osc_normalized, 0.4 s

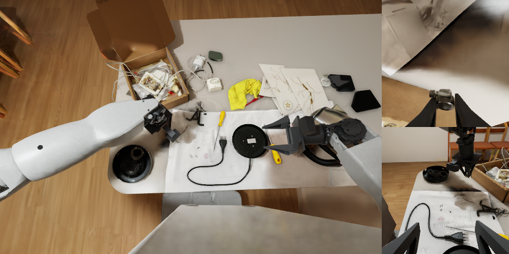R 330 -170 219, 0 97 -25, 100 0 0, 60. L 430 200 73, 18 9 -98, -73 68 -7, 19. Base. Head 0 70. Camera 161 61 781, 34 1 -94, 1 -100 -1

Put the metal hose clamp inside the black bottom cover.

[0.000, 0.000, 0.000, 0.000, 0.000, 0.000, -0.34, -0.176, 0.204, 0.022, -0.045, 0.067, 0.062, 0.69, 0.000, 0.000, 0.000, 0.000, 0.000]
